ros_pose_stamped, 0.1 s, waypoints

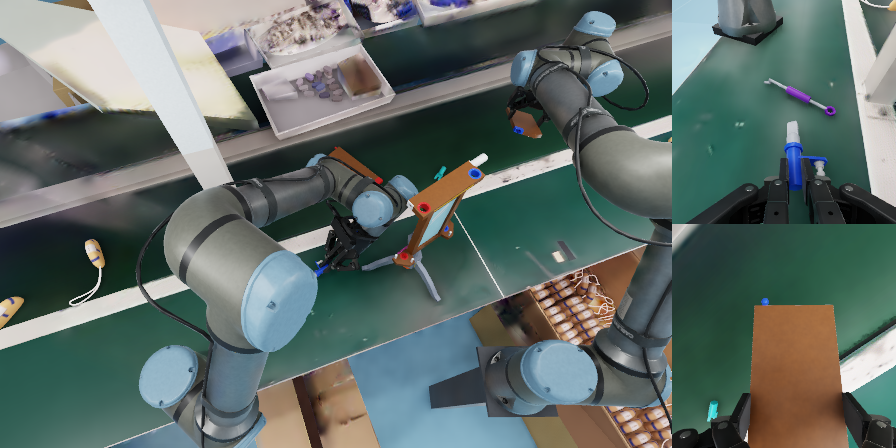R 706 -514 148, -1 11 -99, -33 -94 -10, 80. L 288 80 54, -35 64 -69, 88 48 0, 15. Camera -80 39 1008, 46 1 -89, -1 -100 -2
right_pose: {position: {x: 0.7060, y: -0.5135, z: 0.1483}, orientation: {x: -0.985, y: 0.165, z: 0.013, w: 0.055}}
right_gripper: {position: 0.0803}
left_pose: {position: {x: 0.2878, y: 0.0798, z: 0.0542}, orientation: {x: -0.468, y: -0.790, z: -0.203, w: 0.340}}
left_gripper: {position: 0.0146}

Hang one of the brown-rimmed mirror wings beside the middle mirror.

right_pose: {position: {x: 0.5996, y: -0.4539, z: 0.2090}, orientation: {x: -0.977, y: 0.146, z: 0.114, w: 0.101}}
right_gripper: {position: 0.0399}
left_pose: {position: {x: 0.2880, y: 0.0797, z: 0.0542}, orientation: {x: -0.469, y: -0.788, z: -0.202, w: 0.345}}
left_gripper: {position: 0.0000}
